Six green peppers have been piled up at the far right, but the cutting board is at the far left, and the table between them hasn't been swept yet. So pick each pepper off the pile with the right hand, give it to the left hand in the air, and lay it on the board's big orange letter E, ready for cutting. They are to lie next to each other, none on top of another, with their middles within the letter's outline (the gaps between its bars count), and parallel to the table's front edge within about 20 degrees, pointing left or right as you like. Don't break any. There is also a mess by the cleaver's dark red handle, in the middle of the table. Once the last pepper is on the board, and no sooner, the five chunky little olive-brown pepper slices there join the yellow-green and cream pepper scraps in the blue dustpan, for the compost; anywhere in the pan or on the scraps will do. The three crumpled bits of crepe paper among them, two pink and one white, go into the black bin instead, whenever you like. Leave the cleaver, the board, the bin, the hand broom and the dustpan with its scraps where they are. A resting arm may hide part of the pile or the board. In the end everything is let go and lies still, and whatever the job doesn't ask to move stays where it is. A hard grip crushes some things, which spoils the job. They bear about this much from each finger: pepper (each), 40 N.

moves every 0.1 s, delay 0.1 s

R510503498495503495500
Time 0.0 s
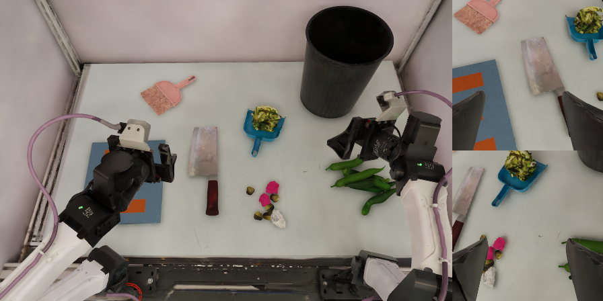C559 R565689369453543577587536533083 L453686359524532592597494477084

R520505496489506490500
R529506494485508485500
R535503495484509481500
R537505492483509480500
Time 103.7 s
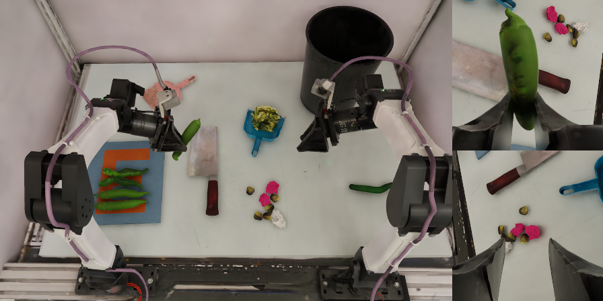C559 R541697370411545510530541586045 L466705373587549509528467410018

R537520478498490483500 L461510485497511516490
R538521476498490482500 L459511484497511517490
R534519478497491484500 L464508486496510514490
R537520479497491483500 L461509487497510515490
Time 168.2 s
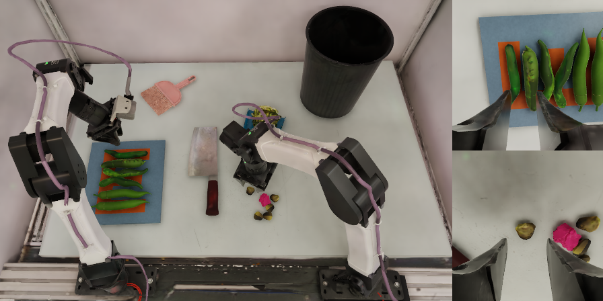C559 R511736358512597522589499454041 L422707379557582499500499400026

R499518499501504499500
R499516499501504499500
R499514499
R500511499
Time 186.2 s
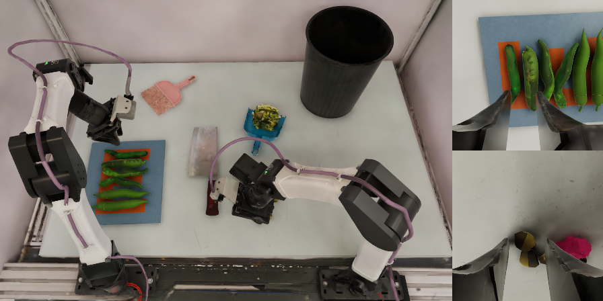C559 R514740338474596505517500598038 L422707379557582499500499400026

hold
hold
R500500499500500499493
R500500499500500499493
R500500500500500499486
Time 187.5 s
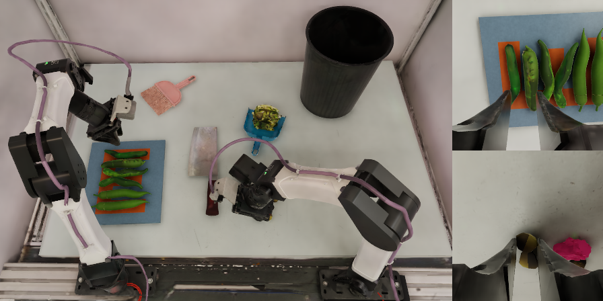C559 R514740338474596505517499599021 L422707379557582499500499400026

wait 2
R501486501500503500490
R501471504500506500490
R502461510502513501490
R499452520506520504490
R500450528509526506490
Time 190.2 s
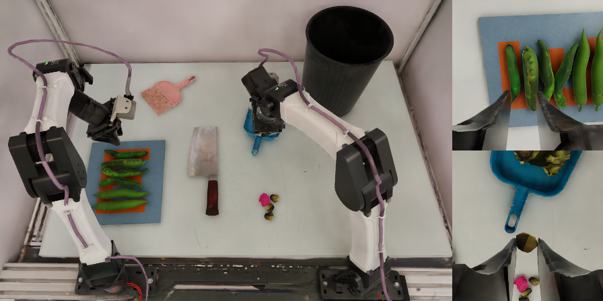C559 R520714393500588547600498504021 L422707379557582499500499400026

R519488551511532500490
R520493548509525499490
R520496543508517498490
R519497534506511497490
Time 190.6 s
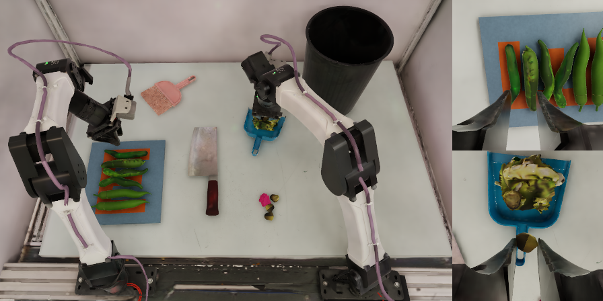C559 R521714406509586550598501480021 L422707379557582499500499400026

R516501523506507496490
R512502516506506496490
R510499512506505497490
R510502512507505497490
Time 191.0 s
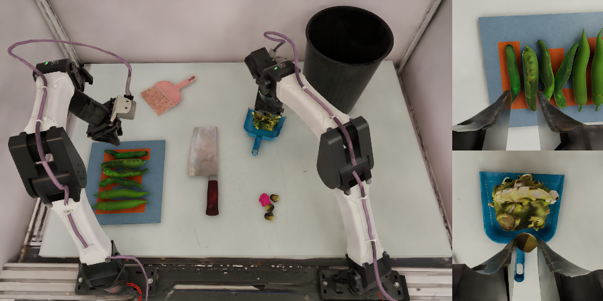C559 R524717410512587549597500476021 L422707379557582499500499400026

R509504512507504497490
R508505512507504497490
R508501514508504497490
R507499515509504498490
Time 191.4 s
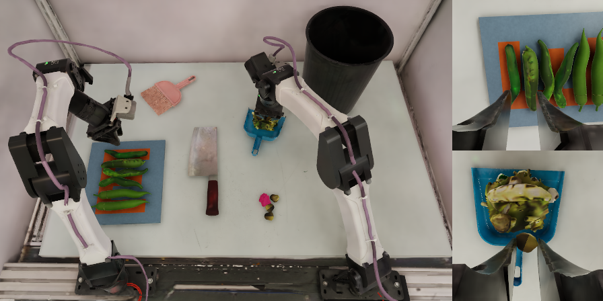C559 R524721409513587547597499476021 L422707379557582499500499400026

R508499515508504498490
R508498514508504497490
R508496515508504498490
R507495514508504498490
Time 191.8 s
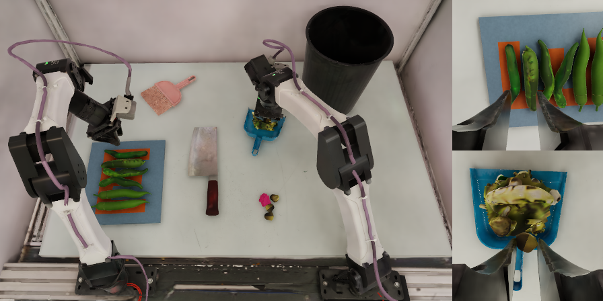C559 R524723410512587548597500476021 L422707379557582499500499400026

R509495513507504497490
R508494513507504497490
R508493513508504497490
R508493513508504497490
R508493513507504497490
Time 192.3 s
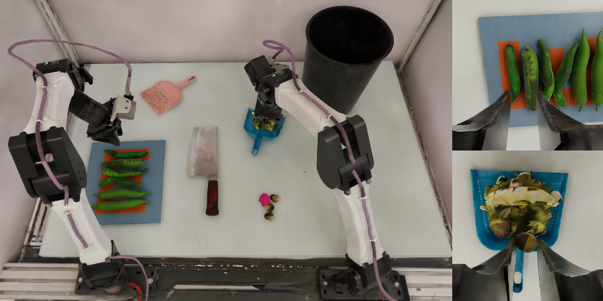C559 R524724410512587548597500475021 L422707379557582499500499400026

R507492511507504498490
R505492509505503498490
R504494506504502499490
R503495503
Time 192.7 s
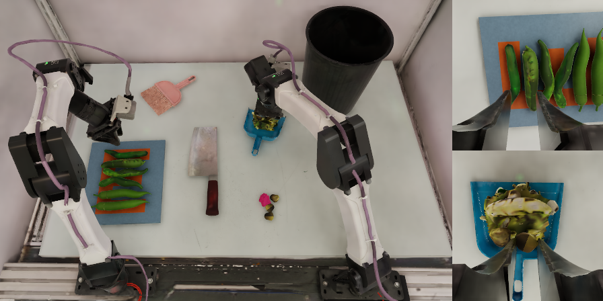C559 R525723412516584552596498473021 L422707379557582499500499400026

R501496501
R501497500
R500497499
R500497498
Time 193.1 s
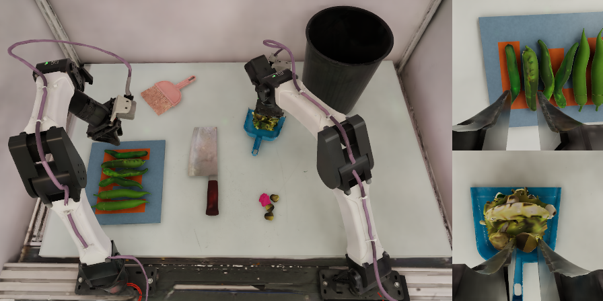C559 R526723413517583553596498472021 L422707379557582499500499400026

R500498498
R499498498
R499497499
R499496499
R499496499
R499496499
R499496499500500501525
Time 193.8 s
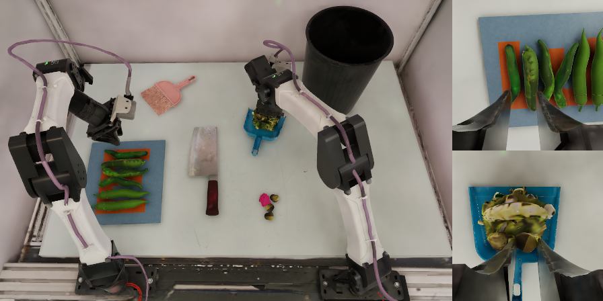C559 R526723413517583553596498472021 L422707379557582499500499400026

R499496499500500501525
R499493499500500501521
R499489499
R499483499
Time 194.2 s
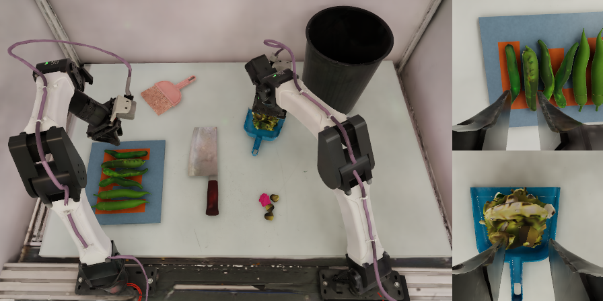C559 R526722413517583553596499472045 L422707379557582499500499400026

R499477500
R498476487499500501500
R498481471497500501500
R499489466496500501500
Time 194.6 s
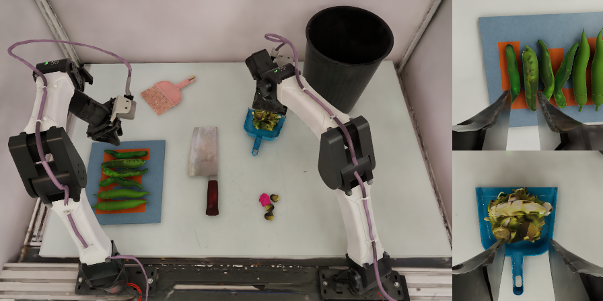C559 R526716412516583554596500471045 L422707379557582499500499400026

R498498459494500501500
R493506456493499502500
R491513449491499502500
R491512461493499502500
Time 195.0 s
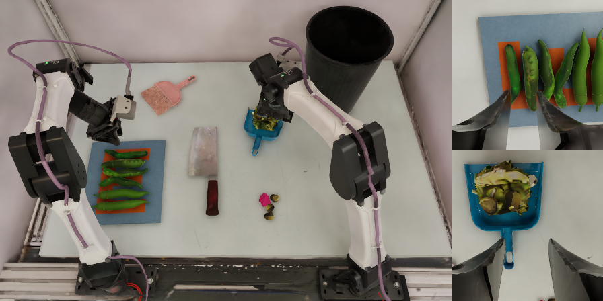C559 R528713401517585551595499470045 L422707379557582499500499400026

R490509462494500502500
R491509461494500502500
R493513452493500502500
R492511462494500502500
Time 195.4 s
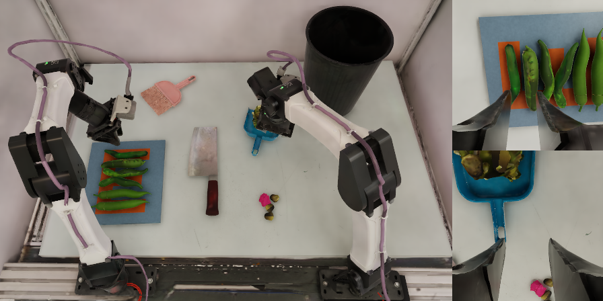C559 R527715388516588545595499469045 L422707379557582499500499400026

R492511462494500502500
R492511462494501503500
R494516452492501502500
R493513462493500502500
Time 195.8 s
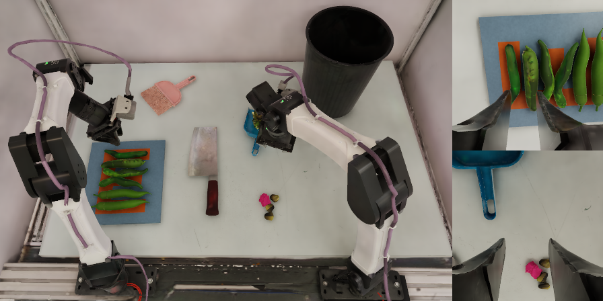C559 R527716378514589542595500469045 L422707379557582499500499400026

R492512462493500502500
R494514460493500502500
R496519450491500501500
R495515460492500501500
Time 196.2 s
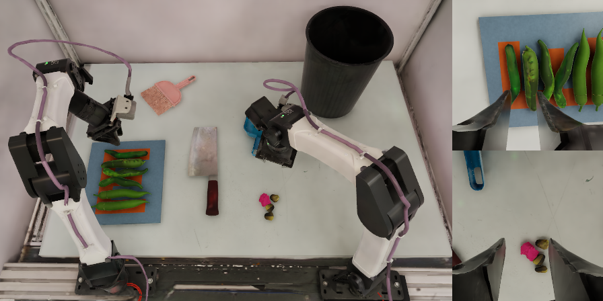C559 R526718367513591539595500468045 L422707379557582499500499400026

R493514462493501501500
R495517460492501501500
R497521453491501500500
R497518460492500500500
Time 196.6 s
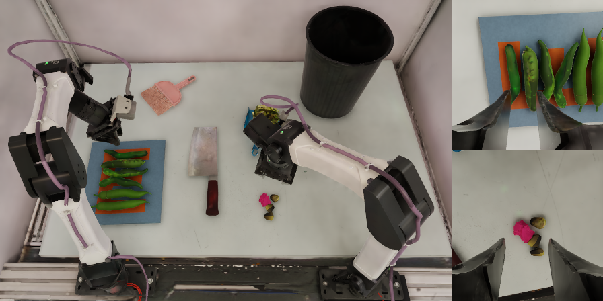C559 R526722354511594534595500468045 L422707379557582499500499400026

R496518469493501501500
R497519475494501501500
R497521476494501500500
R496520479494500500500
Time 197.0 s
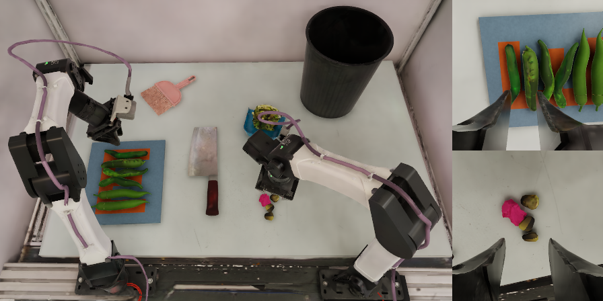C559 R526724347510595530594500466045 L422707379557582499500499400026

R494516483495500500500
R495514486496500501500
R496514487496499500500
R497514486496499500500
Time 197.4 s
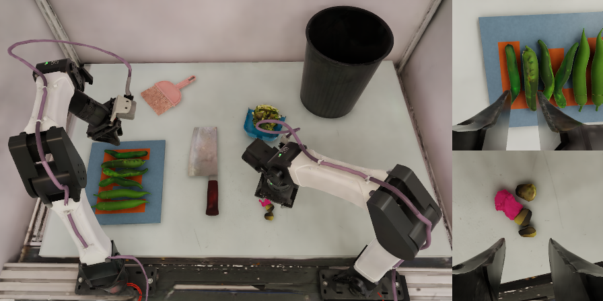C559 R525728343510596528594500465045 L422707379557582499500499400026

R497513487496499500500
R497513487496499500500
R497510489497499499500
R497509491497499499500
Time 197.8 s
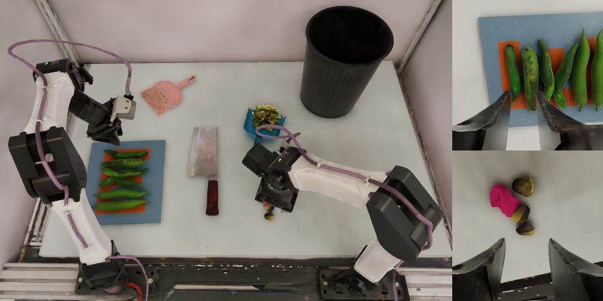C559 R525730341509596526594501465045 L422707379557582499500499400026

R497507493497498499500
R499507493497498499500
R499507493497498498500
R499507493497498498500
R500507494497498498500
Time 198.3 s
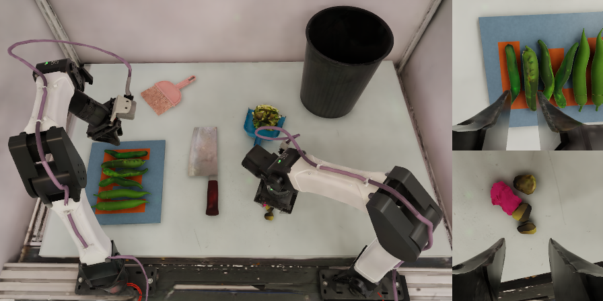C559 R524730340508596527594501465045 L422707379557582499500499400026

R501507495497499498500
R502507497497500498500
R502506497498500498500
R502505498
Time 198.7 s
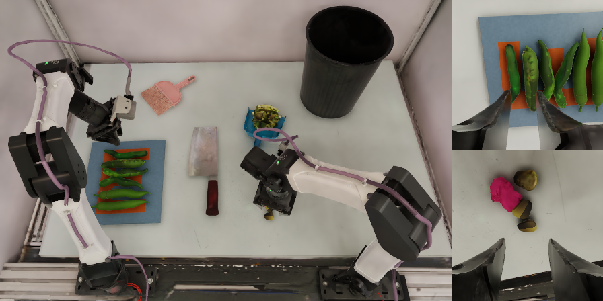C559 R524731339508596525594501466045 L422707379557582499500499400026

R501502499
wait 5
R498506500500494500500
R497511500500488500500
R496512500500488500500
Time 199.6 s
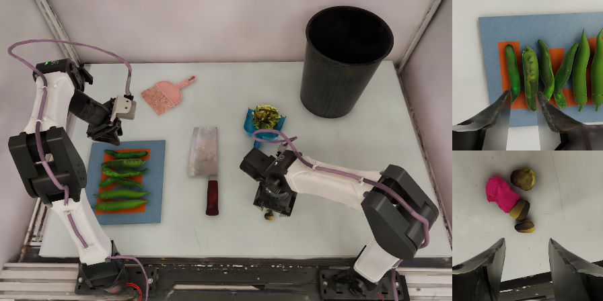C559 R524732339509597524595499467045 L422707379557582499500499400026

R496513500500489500500
R495511502501491501500
R495510502501492501500
R496510502501493501500
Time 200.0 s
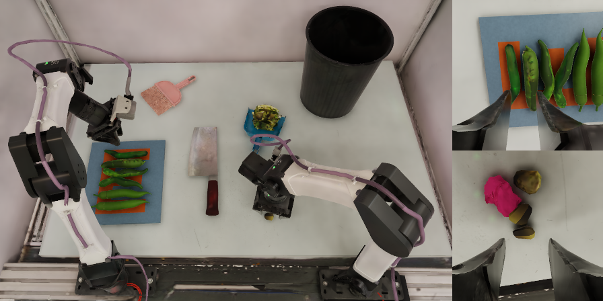C559 R524736338508597524597498475045 L422707379557582499500499400026

R495509502501494502500
R496510502501494502500
R496509502501494501500
R496506502501495501500
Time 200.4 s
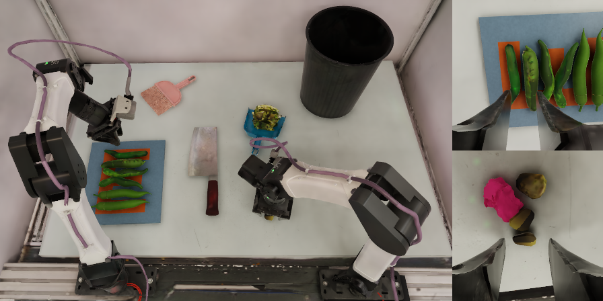C559 R524739338507597525598498479045 L422707379557582499500499400026

R496503502501496501500
R497501502501497502500
R498500502
hold
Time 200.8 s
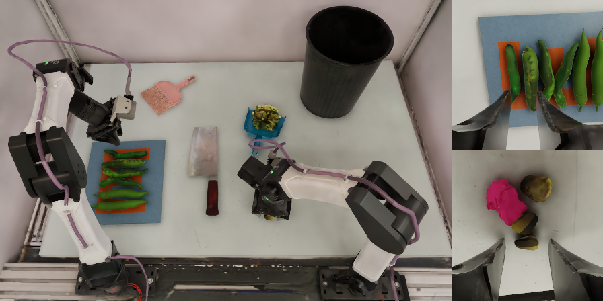C559 R523740338506597525598498482045 L422707379557582499500499400026

R498499501
hold
hold
hold
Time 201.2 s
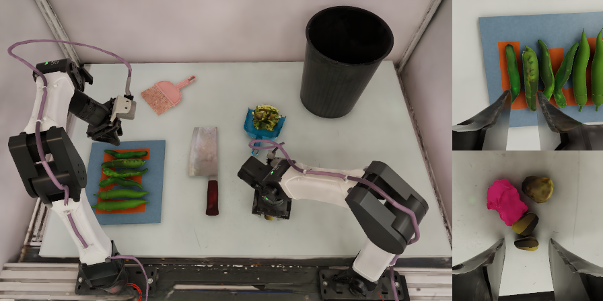C559 R523740338506597525599498483045 L422707379557582499500499400026

hold
R499499501500501501493
R500499501500501500493
R500499501500501500486
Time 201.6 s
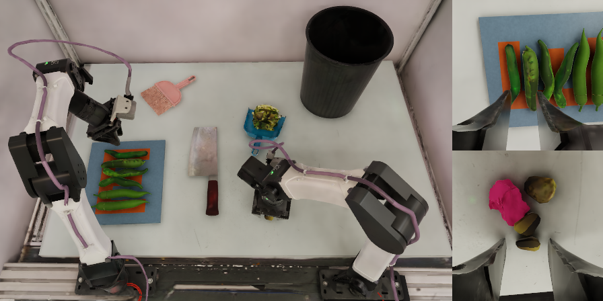C559 R523740338505597525599499484041 L422707379557582499500499400026

R500499501500501500486
R500499501500501500486
R501499501500501500486
R501499501500501499486
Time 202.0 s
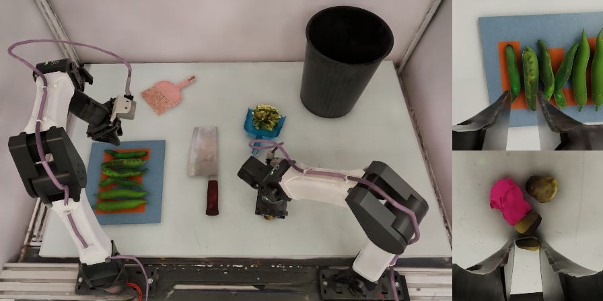C559 R522740338505597525599499484024 L422707379557582499500499400026

R501499501500501499486
R501499500500501499493
R501500501500501499493
R501500501500501499493
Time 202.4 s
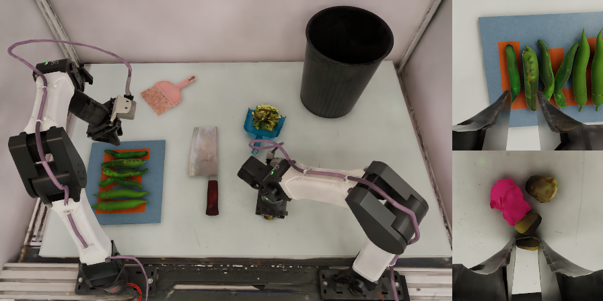C559 R522740338505597525599500484023 L422707379557582499500499400026

hold
hold
hold
R500484505501500499490
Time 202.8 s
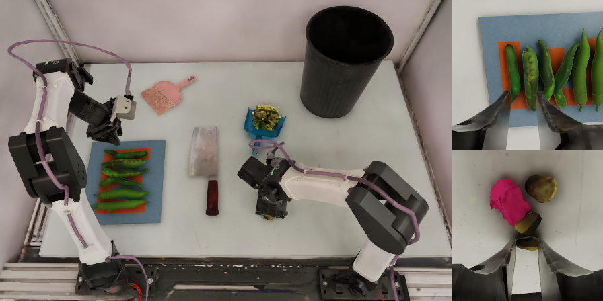C559 R522740338505597525599500483023 L422707379557582499500499400026

R499469510503500499490
R496456527507501498490
R496451541511502497490
R499457549513502496490
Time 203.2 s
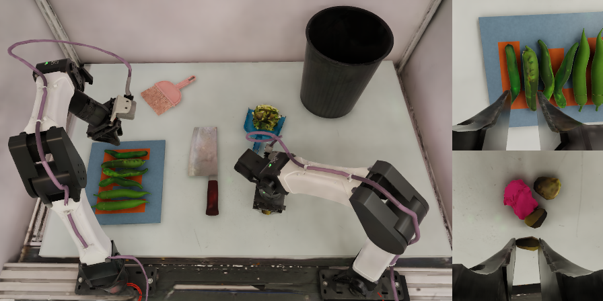C559 R520733342505596527598500482023 L422707379557582499500499400026

R503469549513502495490
R506483543510501492490
R505493542508500491490
R502493546509500492490
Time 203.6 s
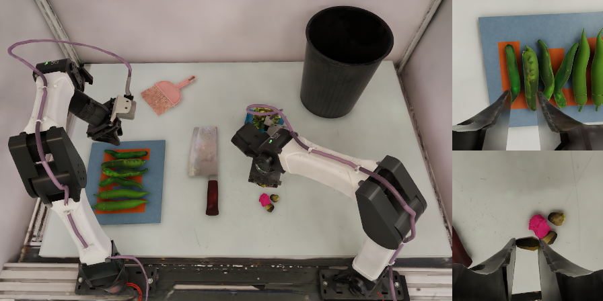C559 R518722357507592539597503477023 L422707379557582499500499400026

R500491548511500493490
R499491550511500494490
R498492551512500494490
R497493553512500495490
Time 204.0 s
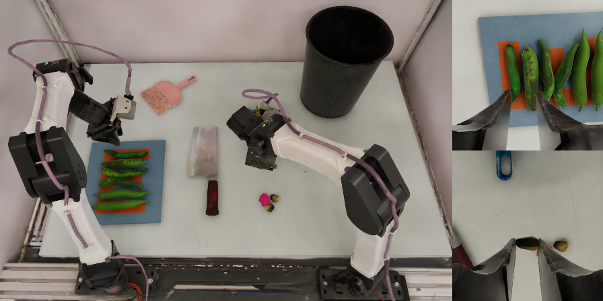C559 R516720371512588546597500475023 L422707379557582499500499400026

R496494554513500495490
R495493556514500496490
R494492557514500496490
R494494557514500496490
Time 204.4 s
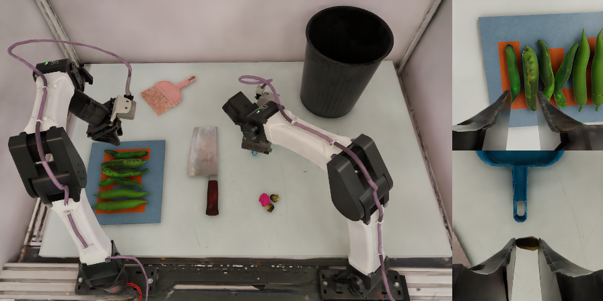C559 R515720385516583553596499473023 L422707379557582499500499400026

R495495558514501496490
R496496553513501496490
R497501550510500497490
R498503544508499497490
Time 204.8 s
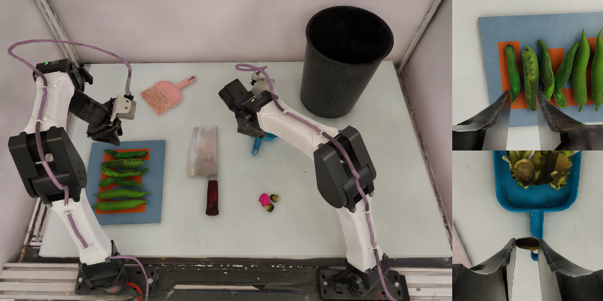C559 R513720398518579559596499471023 L422707379557582499500499400026

R499503536506499498490
R500508524505499498490
R500509515505499498490
R499507511505498499490
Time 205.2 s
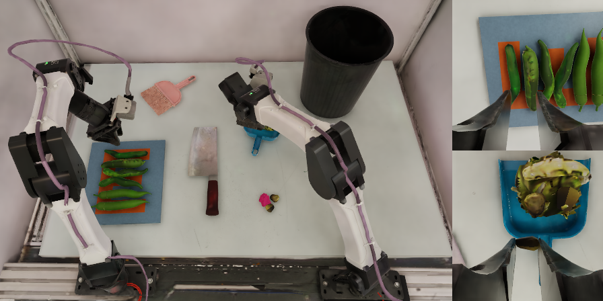C559 R513723406519577560596499471023 L422707379557582499500499400026

R500510509504499499490
R501514507503499498490
R502515506502499498490
R502516506502499498490
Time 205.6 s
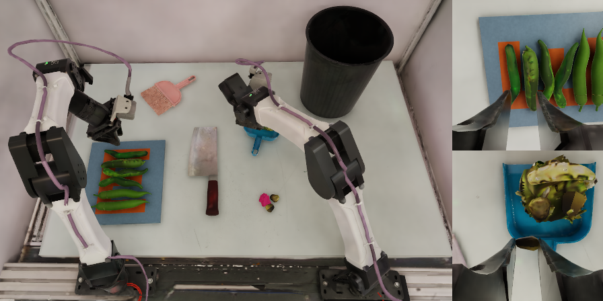C559 R512724407519576562596500471023 L422707379557582499500499400026

R502516505502499498490
R502514505502499498490
R502513505502499498490
R502512505502499498490
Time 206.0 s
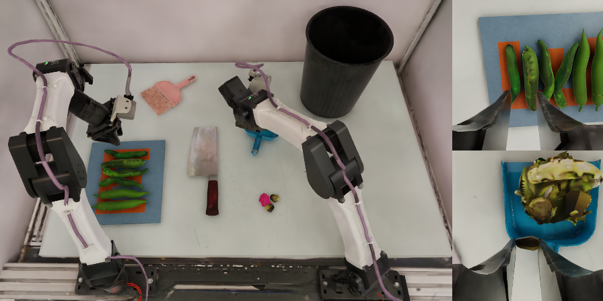C559 R512727407519576562596500471023 L422707379557582499500499400026

R503511505502499498490
R503509504502499498490
R503508504502499498490
R503507504502499498490
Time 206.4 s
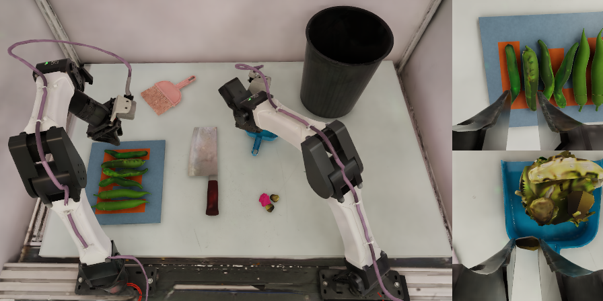C559 R512728407518576562596501471023 L422707379557582499500499400026

R503506504502499498490
R503505504502499498490
R502503504
R501501503
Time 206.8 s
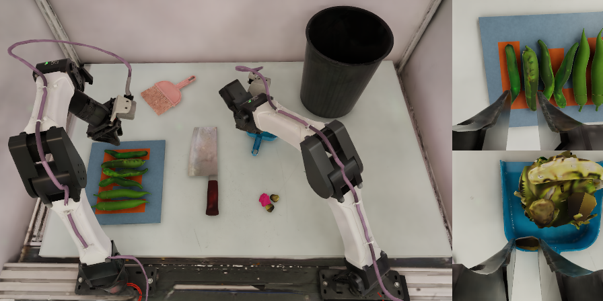C559 R512730408519575563596500472023 L422707379557582499500499400026

hold
hold
hold
hold
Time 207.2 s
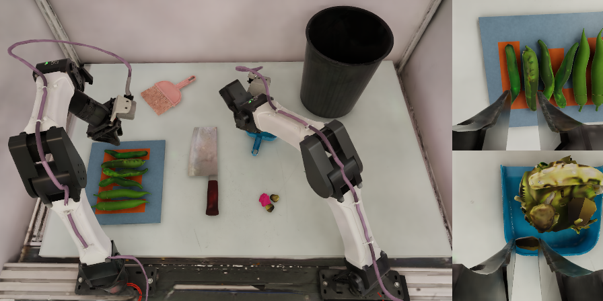C559 R512730409519574564596500472023 L422707379557582499500499400026

hold
R500500499499500500528
R500500499499500500528
R500500499499500500524
hold
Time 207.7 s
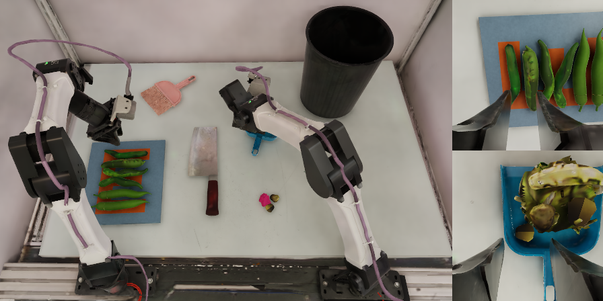C559 R513730409519574564596500472049 L422707379557582499500499400026

hold
hold
hold
R500495499
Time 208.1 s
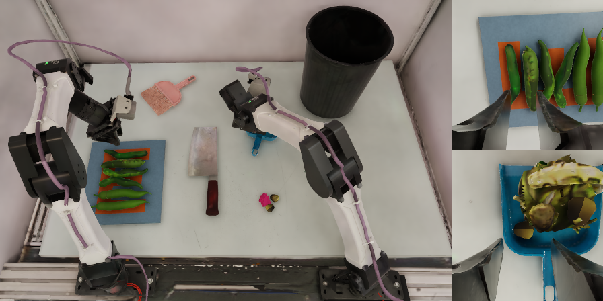C559 R513730408519575564596499472050 L422707379557582499500499400026

R499490500
R499482501
R498474502
R498471492500495501500
